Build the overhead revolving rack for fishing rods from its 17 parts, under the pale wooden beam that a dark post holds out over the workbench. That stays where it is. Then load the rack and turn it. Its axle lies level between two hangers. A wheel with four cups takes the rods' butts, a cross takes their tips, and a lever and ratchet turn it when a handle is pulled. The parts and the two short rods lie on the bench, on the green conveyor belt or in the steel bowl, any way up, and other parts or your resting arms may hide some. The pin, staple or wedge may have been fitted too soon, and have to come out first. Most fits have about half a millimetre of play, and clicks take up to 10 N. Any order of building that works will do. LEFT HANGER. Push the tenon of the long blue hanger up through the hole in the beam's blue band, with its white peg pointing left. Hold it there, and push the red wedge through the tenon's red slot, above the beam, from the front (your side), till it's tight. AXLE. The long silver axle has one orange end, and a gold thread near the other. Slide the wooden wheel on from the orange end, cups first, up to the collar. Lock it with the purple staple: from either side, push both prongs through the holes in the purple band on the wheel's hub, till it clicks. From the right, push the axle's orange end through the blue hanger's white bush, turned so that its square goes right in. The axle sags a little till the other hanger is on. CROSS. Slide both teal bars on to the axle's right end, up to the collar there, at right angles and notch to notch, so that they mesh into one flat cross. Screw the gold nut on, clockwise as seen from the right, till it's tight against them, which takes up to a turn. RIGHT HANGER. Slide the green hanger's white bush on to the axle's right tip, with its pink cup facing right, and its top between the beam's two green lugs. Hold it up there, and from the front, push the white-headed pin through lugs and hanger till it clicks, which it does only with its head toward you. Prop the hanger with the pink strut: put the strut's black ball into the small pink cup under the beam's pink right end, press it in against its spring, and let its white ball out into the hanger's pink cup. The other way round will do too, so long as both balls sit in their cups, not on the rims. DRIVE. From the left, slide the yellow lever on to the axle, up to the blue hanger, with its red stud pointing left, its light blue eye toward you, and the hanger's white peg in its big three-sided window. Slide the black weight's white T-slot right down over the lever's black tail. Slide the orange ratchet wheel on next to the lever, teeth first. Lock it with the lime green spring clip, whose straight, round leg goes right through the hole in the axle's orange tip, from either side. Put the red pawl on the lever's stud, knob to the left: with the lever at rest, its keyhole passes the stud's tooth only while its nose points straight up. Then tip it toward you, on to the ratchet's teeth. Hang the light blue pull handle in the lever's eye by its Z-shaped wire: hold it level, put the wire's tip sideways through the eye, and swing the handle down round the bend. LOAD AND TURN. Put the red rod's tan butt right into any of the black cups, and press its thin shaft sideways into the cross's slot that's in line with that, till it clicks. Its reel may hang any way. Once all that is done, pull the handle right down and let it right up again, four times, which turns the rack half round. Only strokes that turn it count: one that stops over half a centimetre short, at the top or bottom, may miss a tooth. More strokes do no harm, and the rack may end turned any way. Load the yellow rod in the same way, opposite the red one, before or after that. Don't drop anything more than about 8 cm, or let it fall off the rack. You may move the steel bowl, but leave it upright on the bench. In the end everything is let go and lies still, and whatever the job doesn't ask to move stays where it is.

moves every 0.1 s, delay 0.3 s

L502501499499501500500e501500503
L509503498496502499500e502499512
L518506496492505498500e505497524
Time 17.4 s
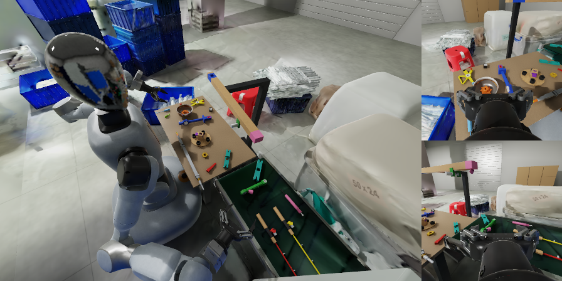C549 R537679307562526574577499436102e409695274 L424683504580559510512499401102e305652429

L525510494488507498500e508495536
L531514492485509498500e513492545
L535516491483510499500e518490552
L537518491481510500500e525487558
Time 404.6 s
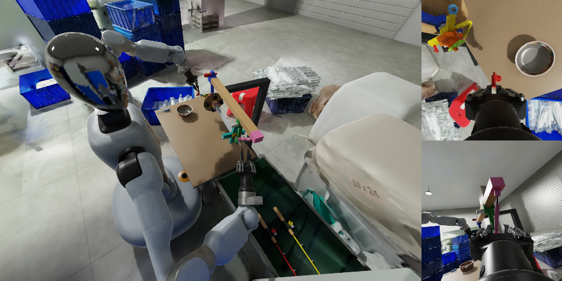C549 R541660372502463593596526508028e479646248 L478684531538592508408538506012e370588487

L510495497494498499490
L513493497494498499490
L513493497493498499490
L513493497493497499490
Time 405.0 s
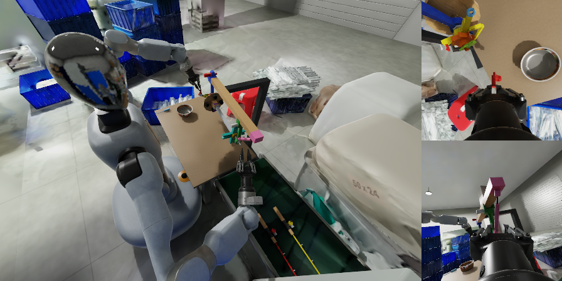C549 R541660372502463593596526508028e479646248 L482682529540592502408540500012e374587488

L507495501497498500490
L508495500496499500490
L511494496494499499490
L513494498494498498490
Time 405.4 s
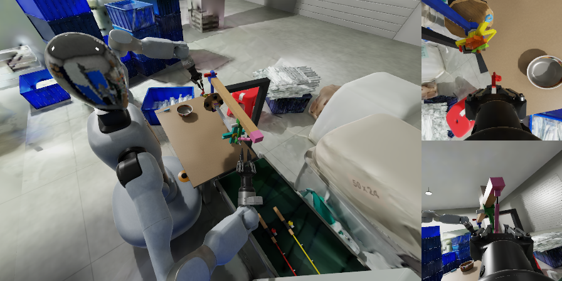C549 R541660372502463593596526508028e479646248 L487679527541591494409541493012e379587489

L512494497493498499490
L512494497493498499490
L508495500496499499490e504508505
L508496499496499499490e504510505
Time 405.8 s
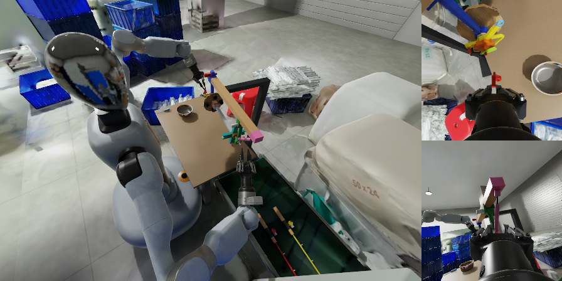C549 R541660372502463593596526508028e479646248 L491677525543589487410541487012e383588489

L511494497493498499490
L512494496492498499490
L513493497493499499490
L512494497494499499490
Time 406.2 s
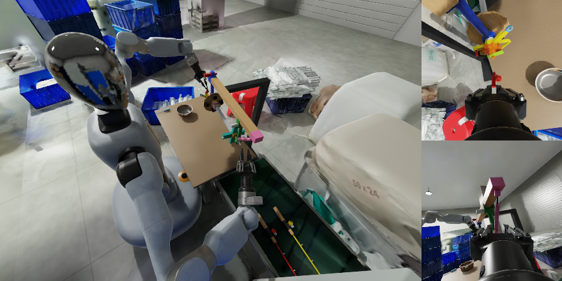C549 R541660372502463593596526508028e479646248 L495675524544588480411541482012e386590491

L512495497494499498490e509511505
L510495496494500499490e508512505
L509496496494499499490
L509496498495499499490
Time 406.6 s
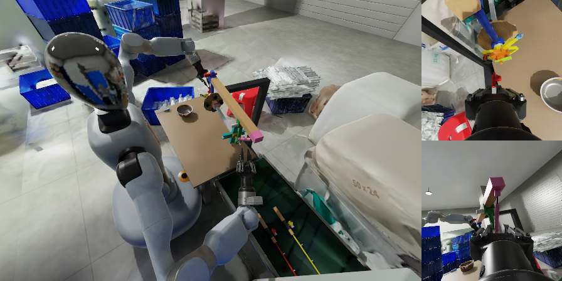C549 R541660372502463593596526508028e479646248 L500672521546584472412540476012e391592492

L508497497495500499490
L507497497496500499490
L506497498496500499490
L506497498497500499490
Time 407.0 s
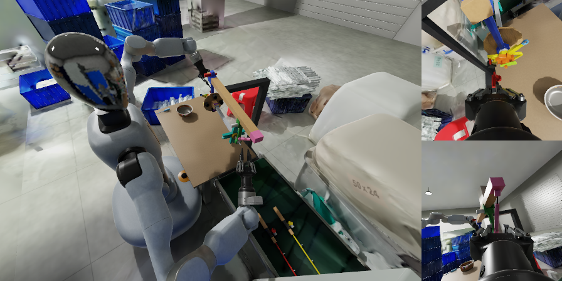C549 R541660372502463593596526508028e479646248 L503671519547581465412539472012e394596493

L505498498497500500490
L504498497497500500490
L504499498497500500490
L504499497497500500490
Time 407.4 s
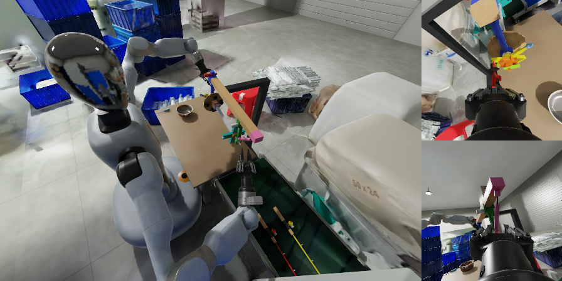C549 R541660372502463593596526508028e479646248 L505669518548578460413539470012e397597493

L504499497498500499490e501507503
L504498497498500499490e500507503
L503498497497500499490
L504499498497500500490
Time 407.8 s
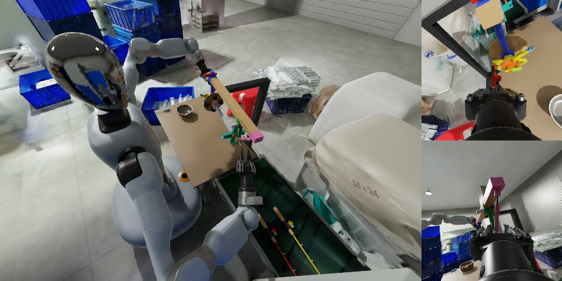C549 R541660372502463593596526508028e479646248 L507669517548576457413538469012e399599494

L504499498497500500490
L504498497497500499490
L503498497497499499490
L502499499
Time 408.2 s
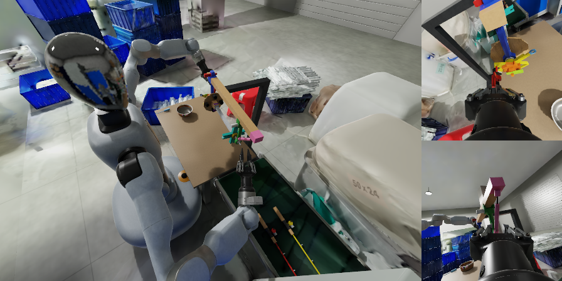C549 R541660372502463593596526508028e479646248 L508668515549574454413537467012e400601494

hold
hold
hold
hold
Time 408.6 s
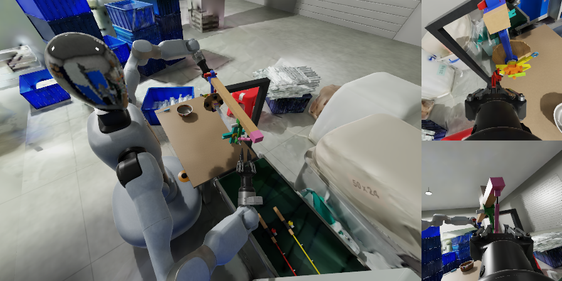C549 R541660372502463593596526508028e479646248 L509668514550572452414537466012e401602495

L501500498
L501500496
L501500495
L500500497
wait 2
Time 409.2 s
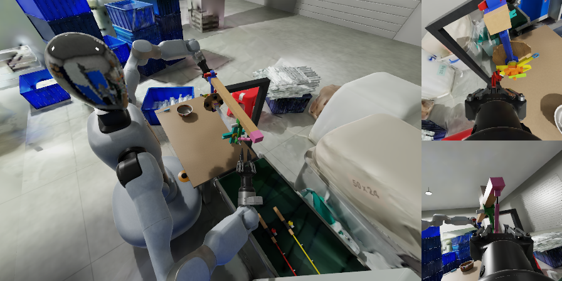C549 R541660372502463593596526508028e479646248 L510667513550572452414537465012e400601494

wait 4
L500500499
L500500498
L500500497
L501500497
